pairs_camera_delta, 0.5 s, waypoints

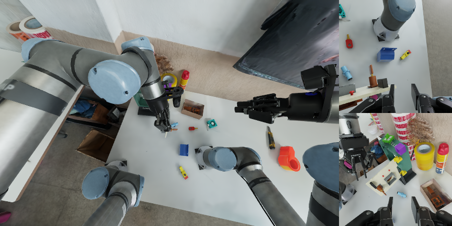R 254 -22 365, -69 -4 73, 63 -54 56, 33. L -12 61 450, 24 76 61, -15 65 -75, 32. Camera 762, 7 -38 -92

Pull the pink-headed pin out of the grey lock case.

R: position x=+0 y=+0 z=+0 rotation rx=+0.1 ry=+0.1 rz=+0.0 grip=+1 | L: position x=-63 y=+16 z=+50 rotation rx=+8.8 ry=+26.5 rz=-24.1 grip=+1
